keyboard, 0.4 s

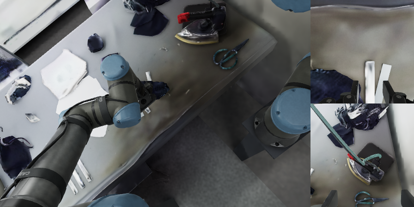R 89 436 520, -26 88 40, 83 -2 56, 88. L -231 802 290, -2 100 -2, -77 -2 -64, 38. Camera 864, -21 92 33, 98 22 0

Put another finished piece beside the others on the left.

L> d5 f17 s8
